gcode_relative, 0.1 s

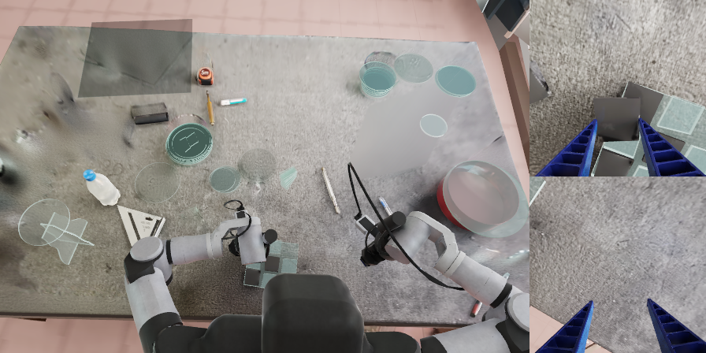R 316 -289 144, 14 11 -98, 62 -79 0, 62. L 347 97 51, 23 6 -97, 28 -96 1, 49. Camera 31 58 1263, 44 -1 -90, 3 -100 2

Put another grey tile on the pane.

T1 G91 G1 X0.0 Y0.0 Z0.0 A0.0 B0.0 C0.0 S62.8
T2 G91 G1 X-0.2 Y-25.4 Z0.0 A0.0 B0.0 C-3.8 S38.3
